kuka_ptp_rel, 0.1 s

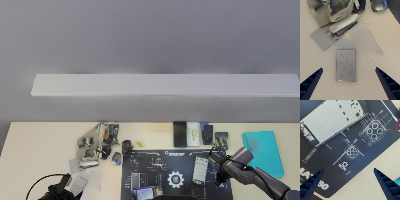R joints -47 -73 64 -98 108 -64 85, 330 -326 73, 0 0 -100, 72 -70 0, 101. L joints 25 35 30 -105 -106 -67 -37, 245 445 94, 53 -22 -82, -39 -92 0, 101. Camera 63 22 1362, 48 3 -87, 3 -100 -2

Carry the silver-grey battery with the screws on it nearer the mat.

L: PTP_REL {A1 -1.64, A2 0.27, A3 -1.76, A4 2.39, A5 -2.31, A6 0.57, A7 -0.09}
